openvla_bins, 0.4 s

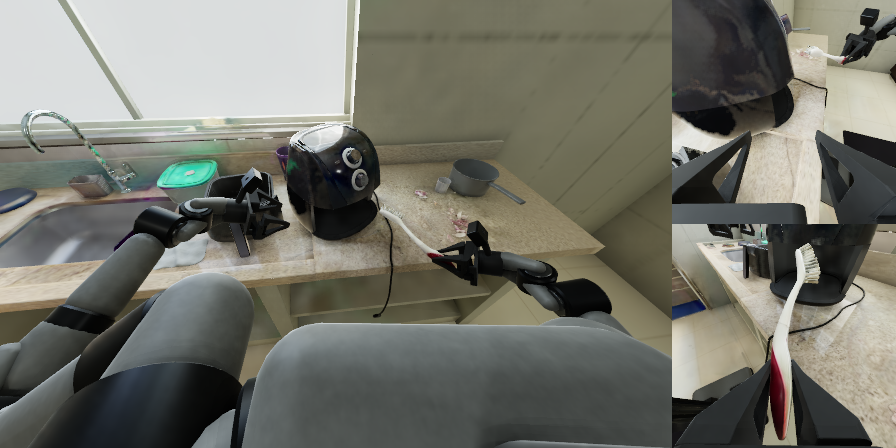R 268 88 557, -79 -2 61, 49 -62 62, 22. L -144 -24 557, 83 5 56, 39 66 -64, 79. Base. Camera 537, 1 -70 -71

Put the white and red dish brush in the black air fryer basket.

97 129 122 125 99 90 0 163 140 116 129 149 145 228 128 128 128
